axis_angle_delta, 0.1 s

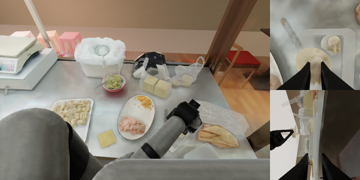R 225 -285 6, 91 41 0, -1 0 -100, 20. L 405 -144 112, 40 -19 -90, -70 -69 -16, 14. Base. Camera 65 61 681, 71 0 -71, 0 -100 0

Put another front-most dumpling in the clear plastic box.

right position: 0.0 0.0 0.0; rotation: -0.18 -0.98 -0.02 0.1; gripper: 2.2
left position: -0.2 -0.4 -0.4; rotation: 0.56 0.38 -0.74 0.7; gripper: 1.3
base: 0.0 0.0 0.0
